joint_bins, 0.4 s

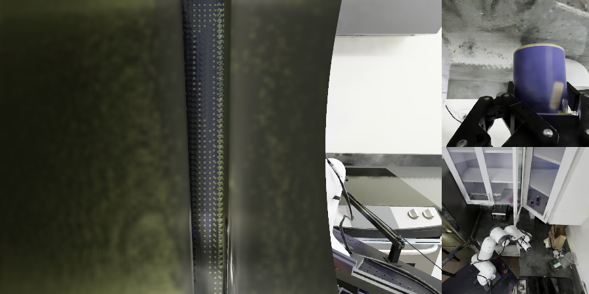R joints 10 34 -19 -123 97 115 -153, 586 98 78, 35 78 -52, -91 41 -1, 68. Camera -346 808 785, 69 -64 -34, -68 -74 0

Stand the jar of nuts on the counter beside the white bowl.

127 134 131 131 132 128 124 84
